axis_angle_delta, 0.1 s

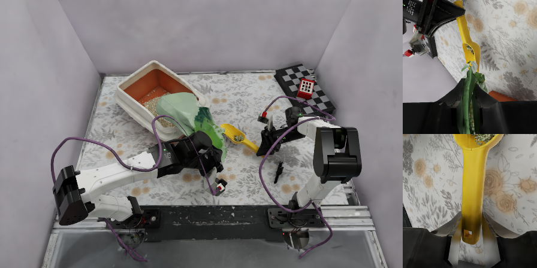R 263 -197 54, 6 77 -64, 75 -46 -47, 25. L 177 -19 204, 21 -70 -68, -29 62 -73, 8. Camera -188 26 957, 51 2 -86, 0 -100 -2

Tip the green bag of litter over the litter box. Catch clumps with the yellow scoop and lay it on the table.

right position: 0.1 -3.2 1.7; rotation: 0.48 0.15 0.87 6.5; gripper: 0.0
left position: 0.3 -0.4 -0.1; rotation: -0.73 -0.46 0.50 13.1; gripper: 0.0
